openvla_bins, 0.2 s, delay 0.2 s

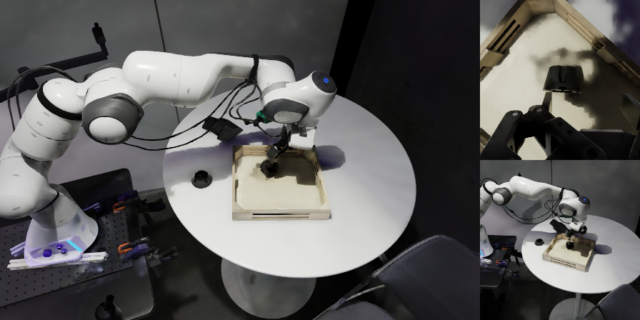R 134 -19 1002, -19 48 86, 75 -49 44, 79. Camera 837, 0 -66 -75

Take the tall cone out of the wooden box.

125 136 140 128 128 129 240
